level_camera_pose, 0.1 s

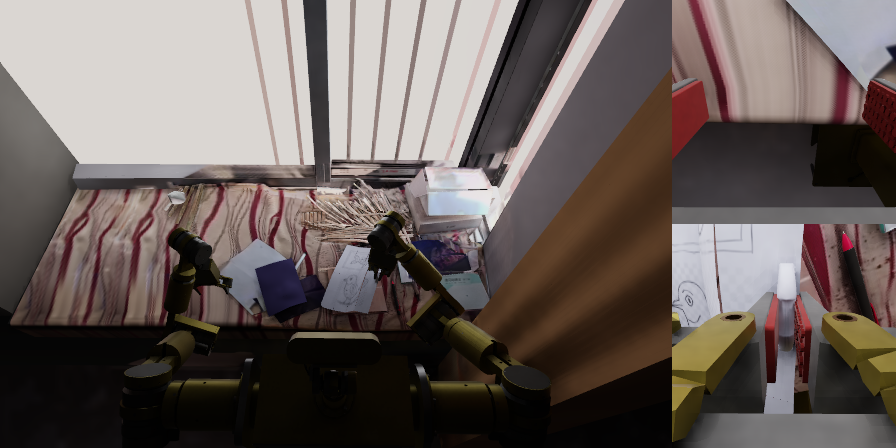R 144 1247 639, -4 100 1, 94 5 -34, 8. L -428 1244 576, 2 100 1, 100 -2 2, 83. Camera 1358, 0 82 57, 100 1 0
R536812410496600501594505466008 L393811394502600501600498502083

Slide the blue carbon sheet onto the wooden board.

R531798412492600504592509461001 L396811395502600501600498503083
